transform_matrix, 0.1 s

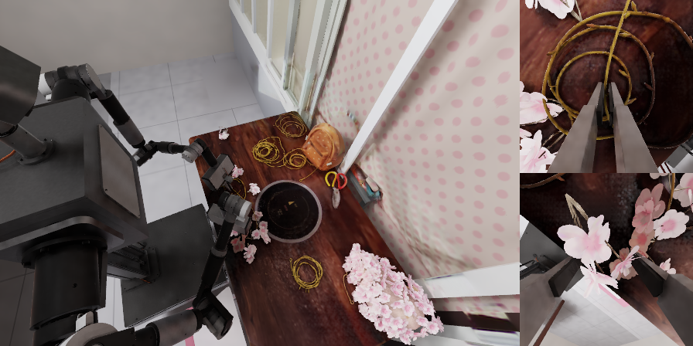R 323 -138 77, -2 1 -100, 71 -70 -2, 55. L 380 79 20, 21 -28 -94, -79 -61 1, 4. Camera 315 -433 971, 21 48 -85, 92 -40 0
right matrix: 0.703 0.711 -0.018 0.323 0.712 -0.703 0.010 -0.138 -0.005 -0.020 -1.000 0.077; gripper: 0.055
left matrix: 0.576 -0.790 0.208 0.380 -0.740 -0.613 -0.278 0.079 0.348 0.006 -0.938 0.020; gripper: 0.004

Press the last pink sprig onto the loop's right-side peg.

right matrix: 0.705 0.709 -0.019 0.321 0.709 -0.705 0.007 -0.135 -0.009 -0.018 -1.000 0.064; gripper: 0.043
left matrix: 0.576 -0.789 0.214 0.384 -0.739 -0.615 -0.275 0.081 0.348 0.000 -0.937 0.020; gripper: 0.000
